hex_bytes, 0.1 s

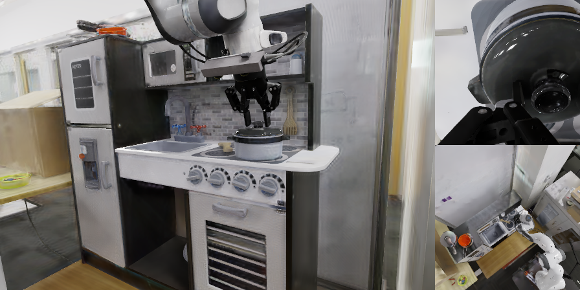R 98 53 665, 19 94 28, -83 0 56, 50. Camera 145, -1 16 99, 100 4 0

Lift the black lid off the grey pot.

800800800800800800E86
